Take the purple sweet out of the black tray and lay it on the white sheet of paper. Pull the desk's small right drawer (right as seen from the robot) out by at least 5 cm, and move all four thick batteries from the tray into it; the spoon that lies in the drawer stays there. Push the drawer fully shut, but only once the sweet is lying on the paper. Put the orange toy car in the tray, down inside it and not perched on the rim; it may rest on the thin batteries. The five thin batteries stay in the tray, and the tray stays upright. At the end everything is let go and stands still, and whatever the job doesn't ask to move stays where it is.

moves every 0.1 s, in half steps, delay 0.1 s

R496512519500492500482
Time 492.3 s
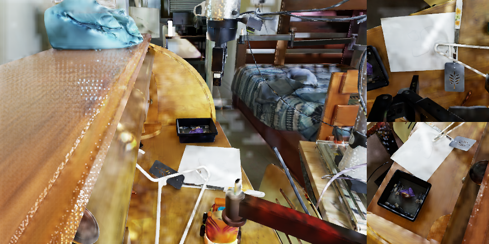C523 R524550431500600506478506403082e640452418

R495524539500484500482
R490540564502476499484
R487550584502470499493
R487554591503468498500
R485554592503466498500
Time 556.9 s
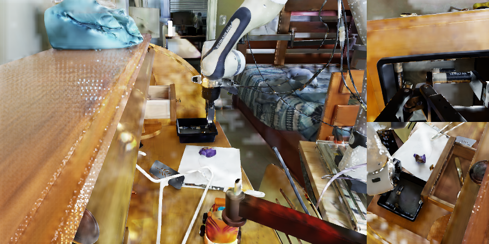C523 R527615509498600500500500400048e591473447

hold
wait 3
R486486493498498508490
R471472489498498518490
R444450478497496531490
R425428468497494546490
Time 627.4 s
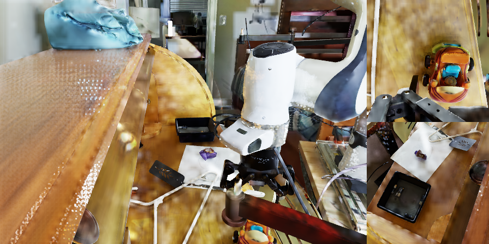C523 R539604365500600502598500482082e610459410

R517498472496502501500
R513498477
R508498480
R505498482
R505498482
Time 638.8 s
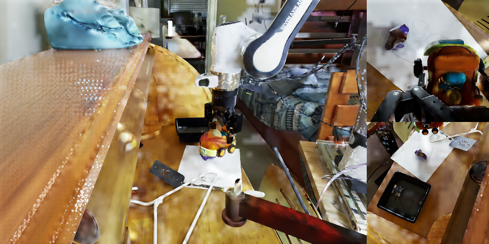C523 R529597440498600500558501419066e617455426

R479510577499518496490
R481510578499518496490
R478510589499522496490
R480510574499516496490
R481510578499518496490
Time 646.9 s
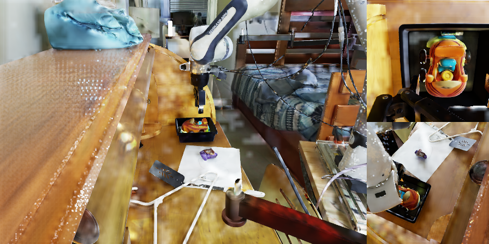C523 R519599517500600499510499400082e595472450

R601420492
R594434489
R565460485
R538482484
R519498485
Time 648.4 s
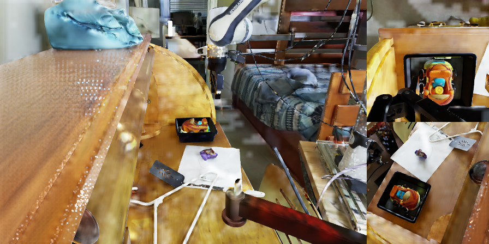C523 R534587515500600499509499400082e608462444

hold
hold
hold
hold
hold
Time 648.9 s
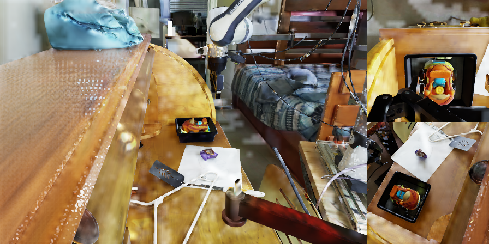C523 R534587516500600499508499400082e608462444

hold
hold
hold
hold
hold
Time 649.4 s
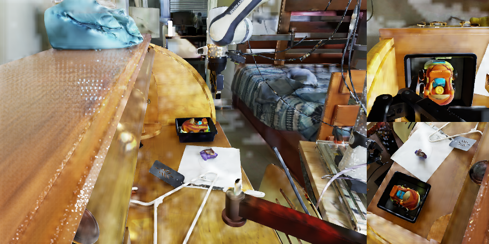C523 R534587516500600499508499400082e608462444

hold
hold
hold
hold
hold
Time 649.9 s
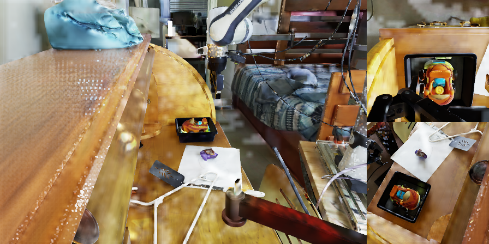C523 R534587516500600499508499400082e608462444

done
